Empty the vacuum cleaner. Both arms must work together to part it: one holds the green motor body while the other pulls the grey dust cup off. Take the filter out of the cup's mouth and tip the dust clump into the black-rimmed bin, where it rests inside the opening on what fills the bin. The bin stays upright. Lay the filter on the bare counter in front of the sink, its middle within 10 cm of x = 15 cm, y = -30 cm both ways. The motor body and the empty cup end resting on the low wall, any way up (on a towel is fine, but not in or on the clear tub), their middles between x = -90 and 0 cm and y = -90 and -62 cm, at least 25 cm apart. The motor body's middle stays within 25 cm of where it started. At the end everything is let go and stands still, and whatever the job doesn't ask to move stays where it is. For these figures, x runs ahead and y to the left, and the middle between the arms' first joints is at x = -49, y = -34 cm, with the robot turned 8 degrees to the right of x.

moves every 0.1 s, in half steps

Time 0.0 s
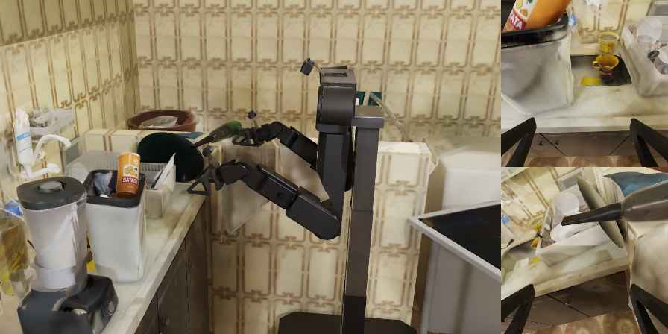C520 R484658757408537512526534591099e592683738 L451660646409540513515503599099e559681618

R506482497 L502498512502508502500
R512464496 L506496525502516502500
R511436494510498511500e489500534 L508496531502520502500
R505418491517494520500e488500546 L509496533502522502500
R490422473527482520500 L512496543503528504495
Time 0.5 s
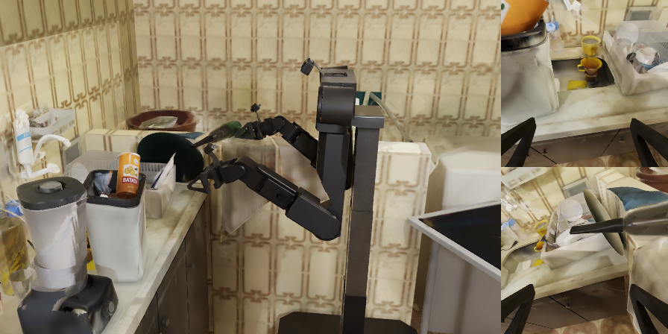C520 R486649755406532512522529593099e589682743 L453658654411536529530499595098e558681616

R475422469529480522500 L513496551503532504495
R439428442525470509500 L513502549502532502495
R411432426523462495500 L511504551502532502500
R387426415521460493500 L511504549502532502500
R386444419518462485500 L509500549503532504500
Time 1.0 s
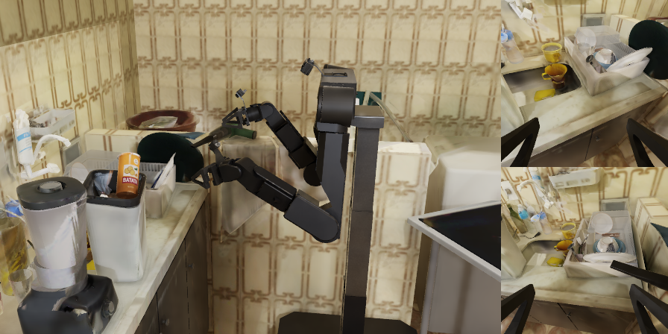C520 R469631739405531490493510599099e561679754 L457657667422531555556495582092e556679610

R387456415518460481500 L505496548503530504500
R386454419518462481500 L505498552502532502500
R382456422517464479500e342406539 L505498552503532504494
R380456422519464479500e350390537 L505500550503532504494
R383462446524468472500 L507504548502532502494
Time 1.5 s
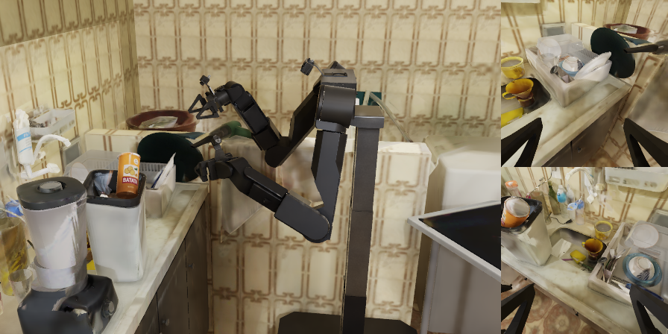C520 R443618717420547464459500591099e522659761 L460655680440524577578494562085e548676606

R382468468521474465500 L505502550502532502500
R406484517514492460500e413374545 L505502548503530504500
R433500556512508456500e447364594 L505502550503530504500
R472524617514526460500 L507504550502532502500
R492532661517540461500 L505502548502532502500
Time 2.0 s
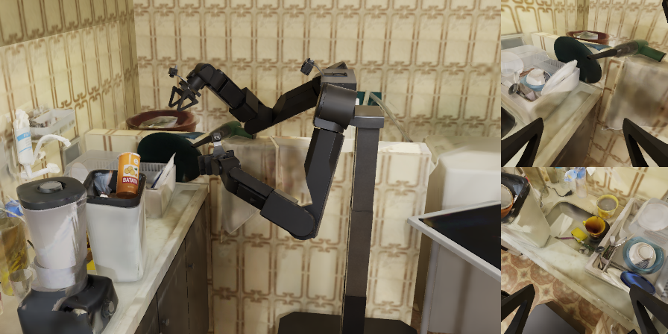C520 R428615725440573467460508591099e507629778 L464653693464517592593495537084e537673606

R520534659511540466500e546388641 L502504546502530502494
R531530651512540470500 L503506548502530502494
R547526647510540472500 L505506550502532502495
R559522631507536475500e569416589 L503502552502532502500
R571516629509534479495 L504500554502532502500
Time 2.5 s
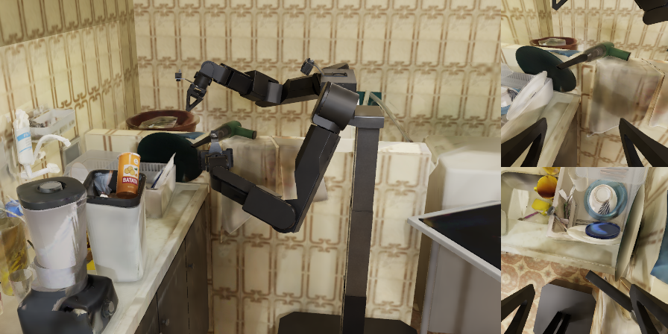C520 R438623761455589489497511599098e521607805 L467652704491512599600498509076e523669608

R579512630509534480495 L506498560504532501500
R591518616505530481494 L508500555504528501500
R597516612506528483500 L505502548504524499500
R606512606504528485494 L504502540502522500495
R610512604504528487500 L503502538502520500495
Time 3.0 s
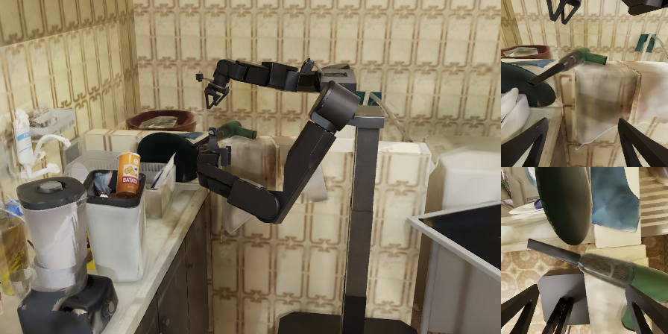C520 R460628789468595502526507596089e543596820 L469651715514508599599500486072e512664616

R611514597504526487494 L500498526502512500500
R612516595502526488500 L498504514
R607518588502524488494 L501504506
R605520584502522486500e599466516 L501502506
R577518560500516488500e572468508 L501502506
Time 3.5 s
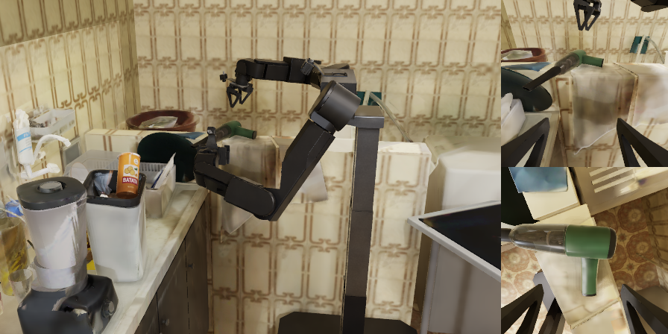C520 R485632812479597509546502589081e566589827 L469651717517507598599500483071e510663618

R555508545503512492500 L501502506
R525500517502506498500 L501500506
R510498503 L501498504
R506498499
R506498501
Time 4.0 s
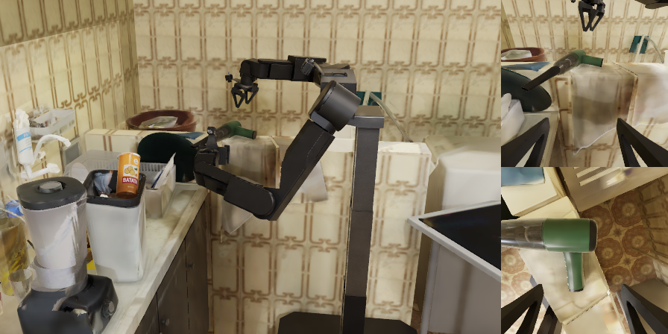C520 R489633815482598511550500587081e571587827 L469651717517507598598500483071e509663618

R507498503
R505498503
hold
hold
hold
R501520490
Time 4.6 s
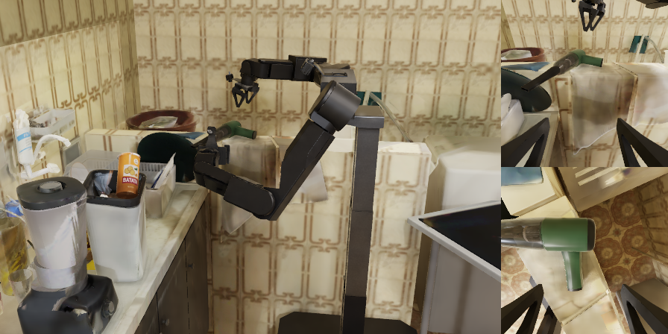C520 R489633816481597511550500586081e571587827 L469651717517507598598500483071e509663618

R501542482498500498500
R507588465495498493490
R508624454496500488490
R504622459496496488493
R496602468495494493500
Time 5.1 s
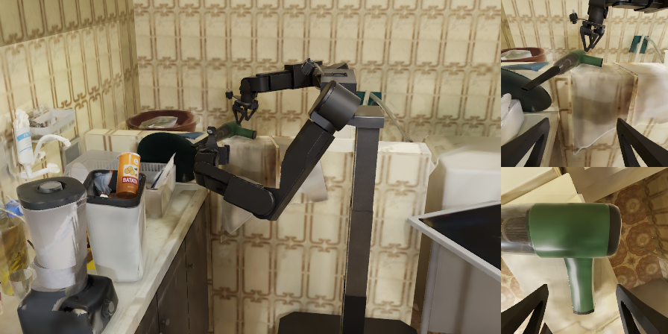C520 R489653810482598510551500586070e567592827 L469651717517507598598500483071e509663618

R495574493
R494562503
R495538505
R498522502
R498510502
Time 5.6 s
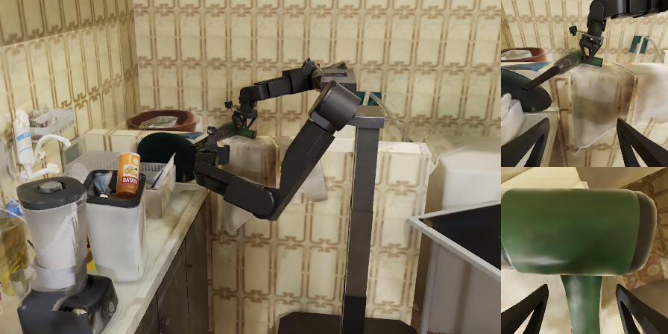C520 R489661809483598509550500587070e565595827 L469651717517507598598500483071e509663618

R498510502
R498510502
R498510502
R498510500
R498506498
hold
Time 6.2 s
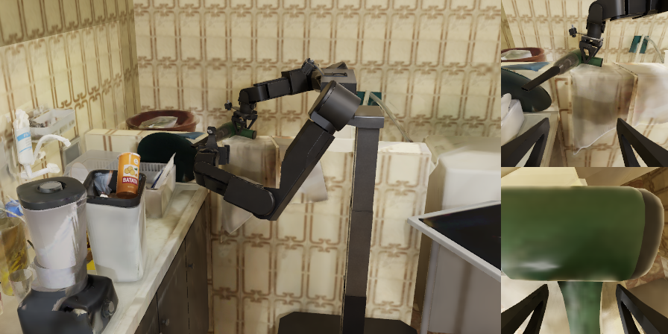C520 R489663809485598509551500586070e564596826 L469651717517507598598500483071e509663618

hold
hold
R500498500500500500460
R500500500500500500460
R500500500500500500460
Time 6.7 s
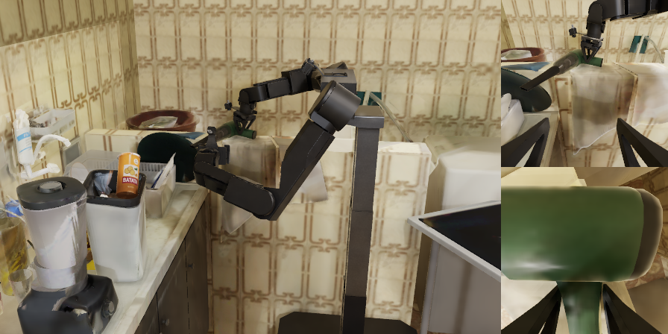C520 R489663809485598509551500586042e564596826 L469651717517507598598500483071e509663618

R500500500500500500460
R500500500500500500460
R500500500500500500460
R500482500
R500464498
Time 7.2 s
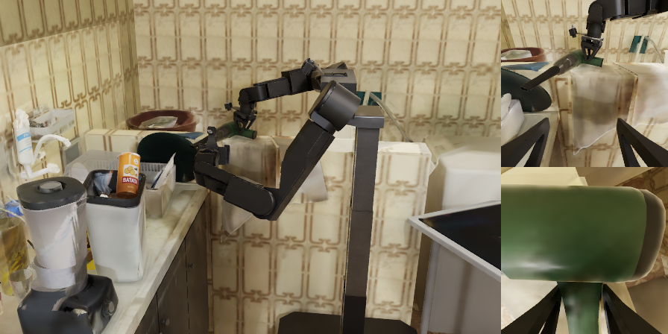C520 R490662809487599508551500586042e565595827 L469651717517507598598500483071e509663618

R503462495502492502490
R501464494503486506490
R508468489503482508490
R513472490503482508490
R515474490503480506490
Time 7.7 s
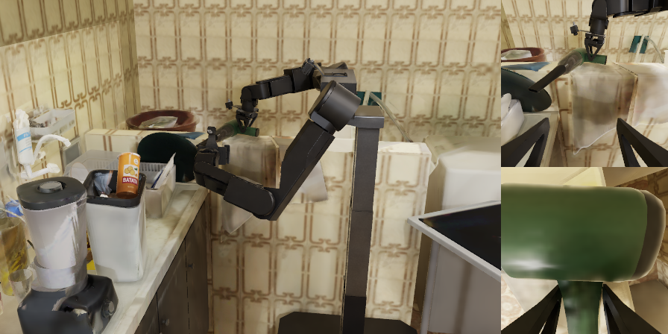C520 R492660806487599505540500592042e567593827 L469651717517507598598500483071e509663618

R514478488503480506490
R514480488503482506490
R516480488503482506490
R516482488503480506490
R518484487503480504490
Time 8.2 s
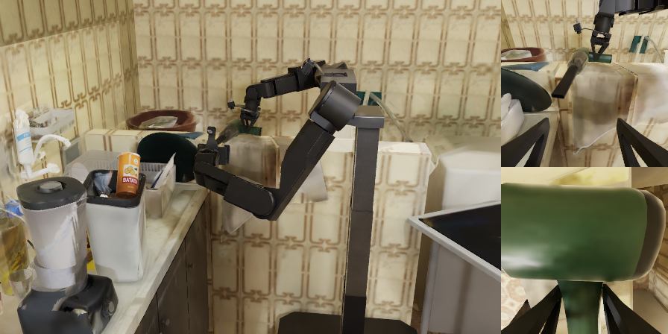C520 R495658802485599503524501597042e571591827 L469651717517507598598500483071e509663618

R519486489505484503490
R515488490503488504490
R509488495503492504490
R506488499
R504488501
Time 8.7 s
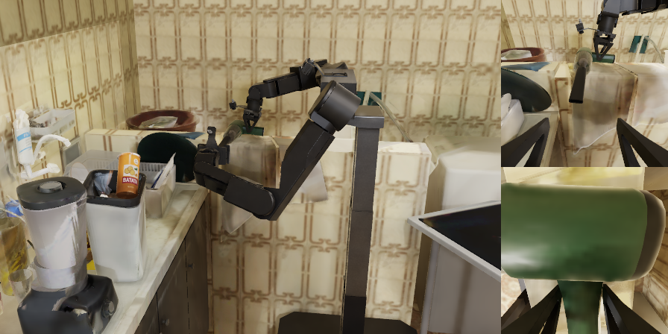C520 R497658800485599502518501598042e573590827 L469651717517507598598500483071e509663618

R504488501
R504488501
R502488502
R500490500
R498492500
R498492500
